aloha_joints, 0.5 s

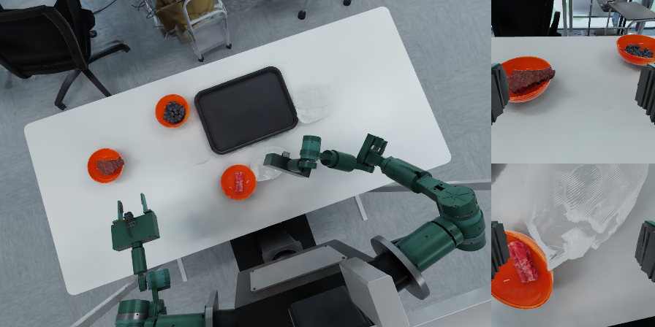R joints -61 87 50 -106 21 110 99, 318 -91 143, 15 18 -97, -56 -79 -24, 80. L joints 117 97 -91 -122 26 28 -23, 362 469 218, 93 -1 -36, -1 -100 0, 80. Camera 247 59 1296, 10 -3 -99, -32 -95 0
[2.034, 1.697, -1.590, -2.125, 0.458, 0.486, -0.394, 1.00, -1.069, 1.511, 0.879, -1.846, 0.374, 1.918, 1.720, 1.00]

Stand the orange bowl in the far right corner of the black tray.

[2.034, 1.697, -1.590, -2.125, 0.458, 0.486, -0.394, 1.00, -1.003, 1.634, 0.598, -1.774, 0.325, 1.850, 2.100, 1.00]
